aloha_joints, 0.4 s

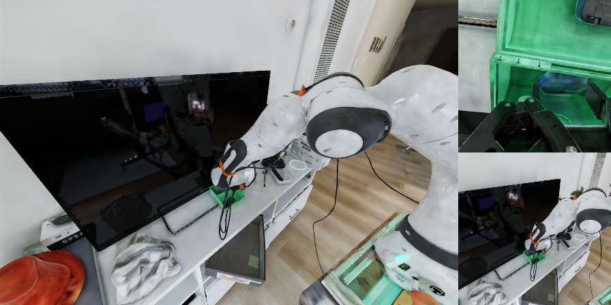R joints 49 62 -21 -96 47 168 -21, 621 298 38, 27 5 -96, -31 95 -3, 54. Camera 49 577 684, 74 -40 -54, -47 -88 2
[0.863, 1.083, -0.367, -1.680, 0.815, 2.940, -0.369, 0.62]

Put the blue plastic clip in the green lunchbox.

[0.857, 1.090, -0.364, -1.671, 0.793, 2.945, -0.342, 0.16]
